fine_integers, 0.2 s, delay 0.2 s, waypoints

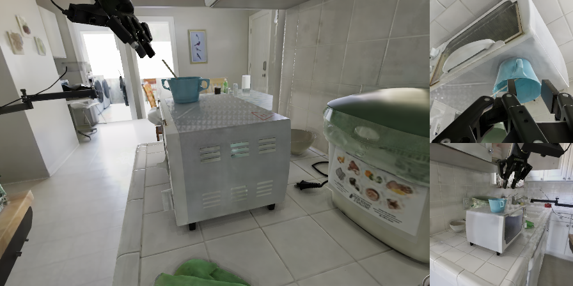R 506 185 332, 34 -37 -87, 74 68 0, 36. Camera 385 -458 309, 41 83 -37, 89 -46 -4
50585,18487,33235,10655,24232,-2893,3622

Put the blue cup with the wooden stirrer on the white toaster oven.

done
